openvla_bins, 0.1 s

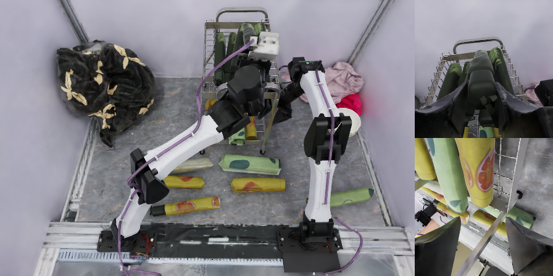R 227 -76 996, -53 43 73, 84 33 42, 59. L 122 -240 720, 9 -93 35, 100 10 0, 35. Camera 962, -2 -51 -86

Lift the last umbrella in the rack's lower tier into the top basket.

128 128 128 128 128 128 172 129 130 132 125 126 130 89
